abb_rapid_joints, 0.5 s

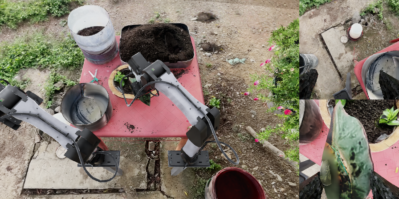R joints 42 93 99 -75 1 10, 268 6 246, 28 22 -93, 52 -85 -5, 66. L joints 61 73 95 -82 0 -1, 127 466 312, 24 44 -87, 88 -48 0, 94. Camera -164 -36 962, 47 1 -88, 0 -100 -1
T_ROB_R: MoveAbsJ [41.7,93.0,99.2,-75.3,1.3,10.1], vmax, fine, tool0;
T_ROB_R: g_MoveTo 66.3;
T_ROB_L: MoveAbsJ [60.8,72.8,94.6,-81.8,-0.1,-0.7], vmax, fine, tool0;
T_ROB_L: g_MoveTo 94.0;

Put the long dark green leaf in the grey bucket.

T_ROB_R: MoveAbsJ [58.7,113.4,119.0,-60.1,5.0,12.9], vmax, fine, tool0;
T_ROB_R: g_MoveTo 61.7;
